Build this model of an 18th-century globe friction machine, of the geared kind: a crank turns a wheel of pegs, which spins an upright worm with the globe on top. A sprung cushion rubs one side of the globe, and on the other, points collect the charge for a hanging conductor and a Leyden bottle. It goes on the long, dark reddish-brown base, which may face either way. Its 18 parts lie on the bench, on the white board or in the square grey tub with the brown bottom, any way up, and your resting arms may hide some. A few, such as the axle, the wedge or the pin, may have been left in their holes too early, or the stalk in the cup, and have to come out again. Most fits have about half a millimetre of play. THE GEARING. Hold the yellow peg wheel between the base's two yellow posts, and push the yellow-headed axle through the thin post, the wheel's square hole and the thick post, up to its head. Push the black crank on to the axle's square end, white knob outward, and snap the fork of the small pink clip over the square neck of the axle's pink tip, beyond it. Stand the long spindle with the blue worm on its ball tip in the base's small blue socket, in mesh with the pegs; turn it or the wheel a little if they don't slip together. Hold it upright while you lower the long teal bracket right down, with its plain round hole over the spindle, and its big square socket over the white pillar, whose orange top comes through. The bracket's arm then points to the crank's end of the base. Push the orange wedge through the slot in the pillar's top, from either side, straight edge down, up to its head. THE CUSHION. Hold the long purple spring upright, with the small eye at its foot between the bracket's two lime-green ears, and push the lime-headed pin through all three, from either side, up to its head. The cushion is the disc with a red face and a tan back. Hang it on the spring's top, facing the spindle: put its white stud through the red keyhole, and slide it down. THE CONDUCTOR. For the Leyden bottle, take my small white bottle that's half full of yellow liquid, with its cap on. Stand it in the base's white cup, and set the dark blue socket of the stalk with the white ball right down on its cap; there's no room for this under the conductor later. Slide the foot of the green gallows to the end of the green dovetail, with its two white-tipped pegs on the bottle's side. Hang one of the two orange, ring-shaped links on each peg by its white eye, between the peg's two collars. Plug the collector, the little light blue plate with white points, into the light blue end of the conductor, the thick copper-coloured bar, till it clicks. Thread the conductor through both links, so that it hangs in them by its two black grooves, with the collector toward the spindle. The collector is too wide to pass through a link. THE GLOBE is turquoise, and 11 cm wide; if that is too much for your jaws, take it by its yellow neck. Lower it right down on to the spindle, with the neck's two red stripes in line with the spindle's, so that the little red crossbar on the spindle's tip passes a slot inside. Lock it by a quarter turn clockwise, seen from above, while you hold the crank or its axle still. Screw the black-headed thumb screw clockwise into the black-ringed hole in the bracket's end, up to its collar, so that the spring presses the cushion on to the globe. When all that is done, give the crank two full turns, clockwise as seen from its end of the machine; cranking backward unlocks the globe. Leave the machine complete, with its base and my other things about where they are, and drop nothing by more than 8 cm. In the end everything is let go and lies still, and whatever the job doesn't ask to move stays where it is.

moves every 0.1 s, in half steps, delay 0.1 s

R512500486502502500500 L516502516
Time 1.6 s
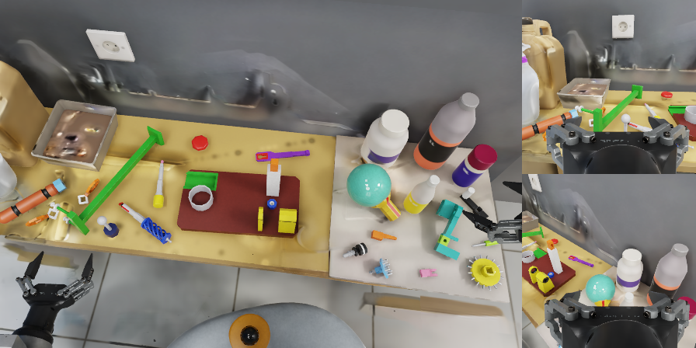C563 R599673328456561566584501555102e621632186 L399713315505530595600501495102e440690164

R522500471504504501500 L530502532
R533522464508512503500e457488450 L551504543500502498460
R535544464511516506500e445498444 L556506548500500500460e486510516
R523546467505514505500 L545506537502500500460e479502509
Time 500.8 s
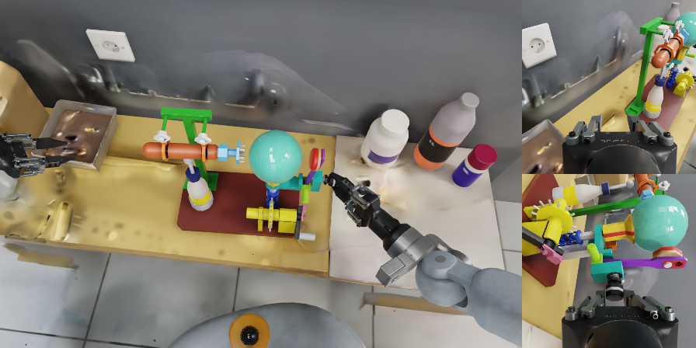C563 R538705354440518578504403525026e638637249 L400686359569559542553499415040e369634239

R496498497465498501490e502400561
R494498497465496501490e486382583
R494498497465496501490
R490498497465496501490
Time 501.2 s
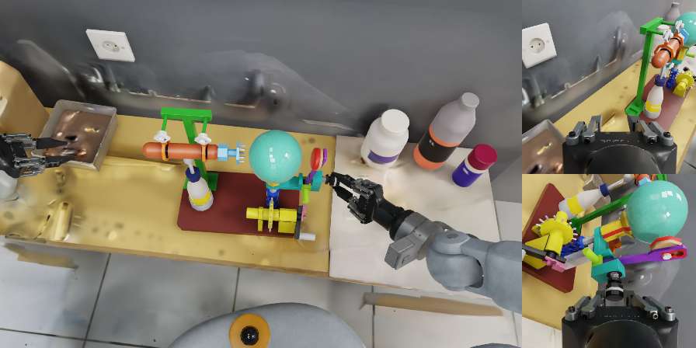C563 R538706354439537570506414551026e637616262 L400686359569559542553499415040e369634239

R494498497465496501490
R498494500465496501490
R500494502465498501490
R499494504466498499490
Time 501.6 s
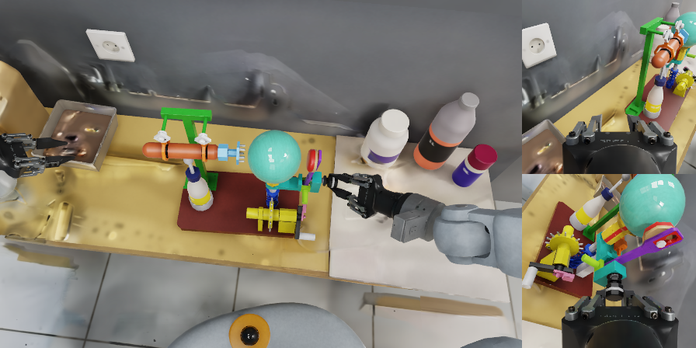C563 R537706353437554556507432573026e632599272 L400686359569559542553499415040e369634239

R499494504465498501490
R499494504467498502490e486476512
R499496506467498502490e486484514
R499494506467498502490
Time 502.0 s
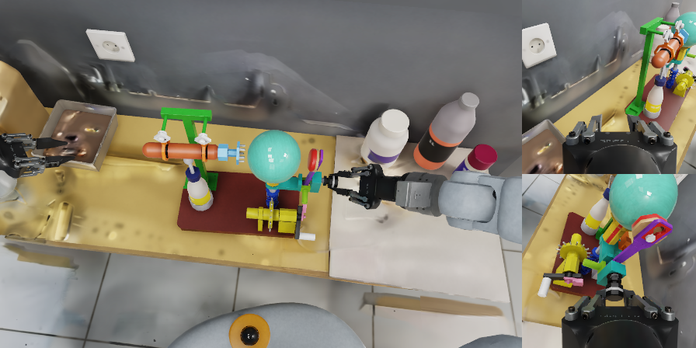C563 R537706352436567537508458590026e627591276 L400686359569559542553499415040e369634239

R499496506467498502490
R499498506465498501490
R499498506465498501490
R501498506465500501490
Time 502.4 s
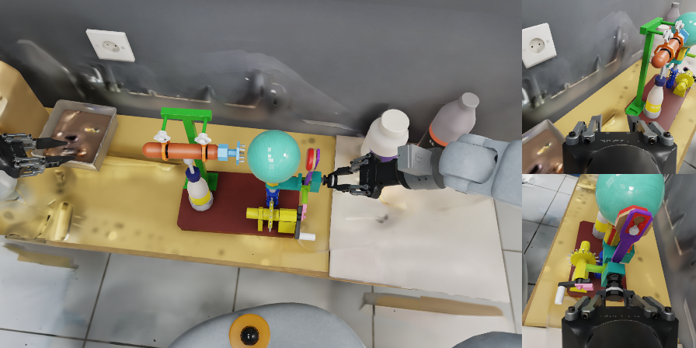C563 R537706351434573520508480598026e623589282 L400686359569559542553499415040e369634239

R501498506465500503490e474504541
R501500508465498503490e472508545
R501500508465498501490
R501500506465498501490
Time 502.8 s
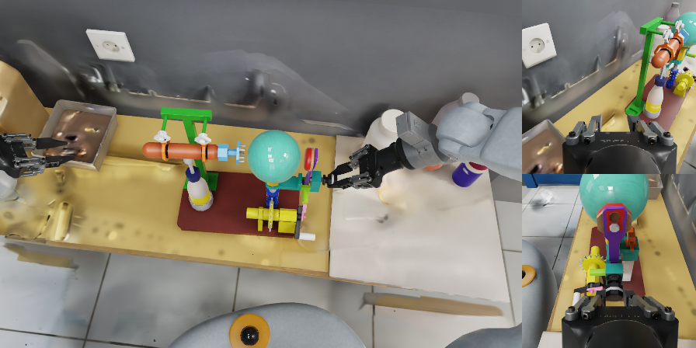C563 R537706351432574499508508599026e617589291 L400686359569559542553499415040e369634239

R501500506465500501490
R501502506465500501490
R499502506465498501490
R499502506463498503490
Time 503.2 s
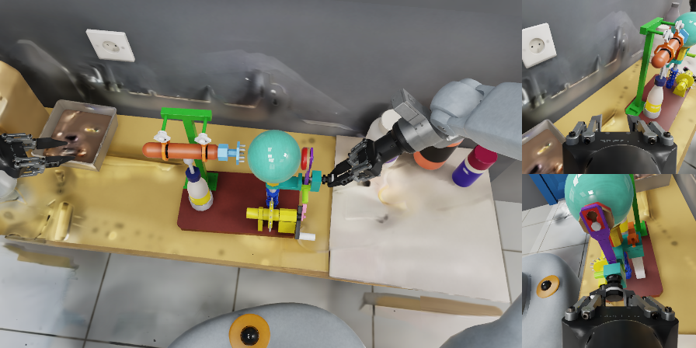C563 R537705350431570480507534594026e609592301 L400686359569559542553499415040e369634239

R499502506463500503490e463546547
R501502506465500501490e464550543
R501502506482500501490
R501504508
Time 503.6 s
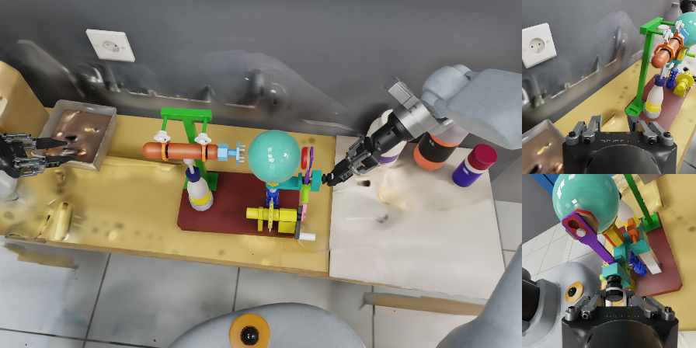C563 R537705350430561463505556582026e602599310 L400686359569559542553499415040e369634239

R499502504
R497500504
R497498504
R497498504
R497498504
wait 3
R500500502500500500524
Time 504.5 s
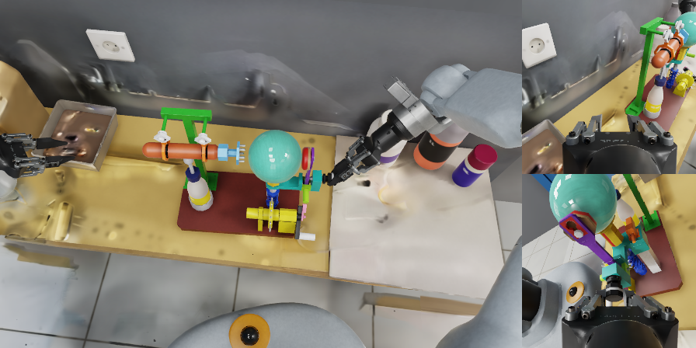C563 R537705350430561462505557582026e601600311 L400686359569559542553499415040e369634239

R500500502500500500524
R500500500500500500521
R503502496498500500506
R503502496
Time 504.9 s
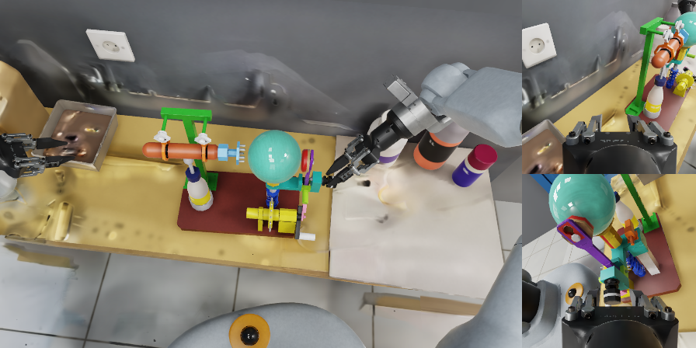C563 R536705351430561462505557582048e602600310 L400686359569559542553499415040e369634239

R503502496
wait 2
R502502498516500500500
R502504498532502502500
R497494494536502505500
R495492493536502505500
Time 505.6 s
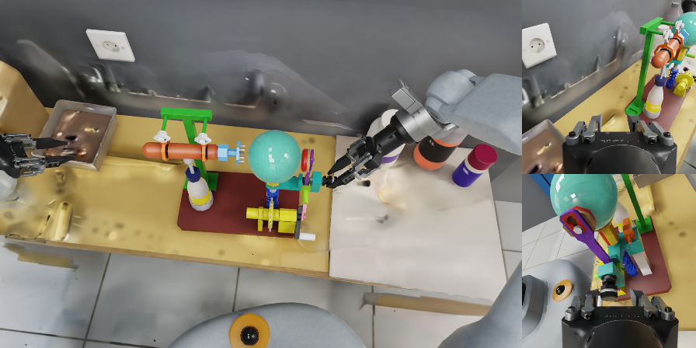C563 R537707352430566473506544590048e607597306 L400686359569559542553499415040e369634239

R493490495538500505500
R495492495538500505500
R493492495536502505500e555506439
R493492495536502505500e555514437
